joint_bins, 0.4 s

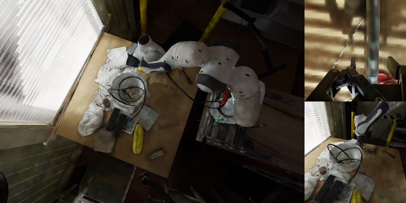R joints -3 40 -13 -103 8 135 -23, 589 -176 28, -15 -2 -99, -7 100 -1, 54. Camera 453 272 1101, 4 -16 -99, -95 -31 1

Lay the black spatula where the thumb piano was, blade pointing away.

129 128 127 128 129 128 127 165
